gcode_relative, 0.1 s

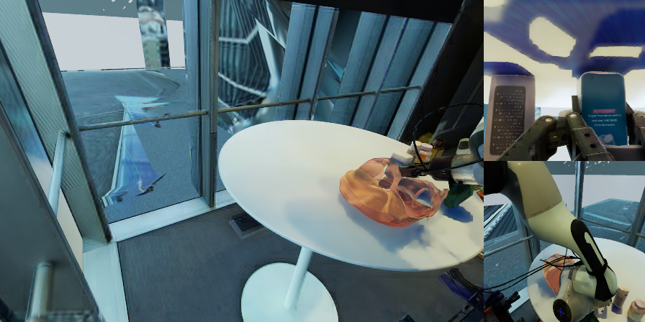R 592 -259 33, 86 5 -51, -6 100 0, 39. Camera 226 562 449, 76 -41 -51, -44 -89 6

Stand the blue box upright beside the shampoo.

G91 G1 X0.0 Y0.0 Z0.0 A0.0 B0.0 C0.0 S5.8
